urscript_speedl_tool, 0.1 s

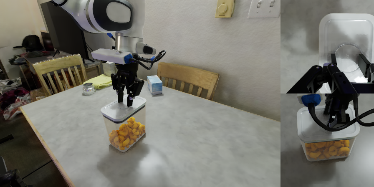R -71 274 469, -15 97 -19, -77 0 64, 43. Camera 451, -3 46 89, 100 6 0

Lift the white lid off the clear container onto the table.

speedl(in_tool([0.000, 0.000, 0.000, -0.02, 0.01, 0.00]), a=5)
rq_move(71)
